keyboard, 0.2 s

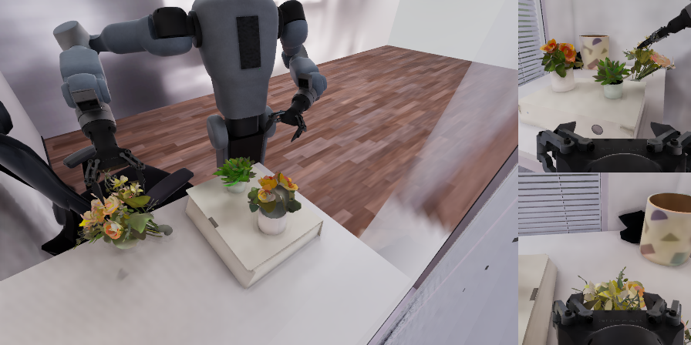R -306 412 415, 42 57 -70, -85 0 -52, 81. L 61 449 746, -50 32 -80, -85 0 53, 103. Camera 592, 0 63 78, 100 0 0

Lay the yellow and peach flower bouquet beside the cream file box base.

R> d15 f12 w31 q5 x40 L> x1
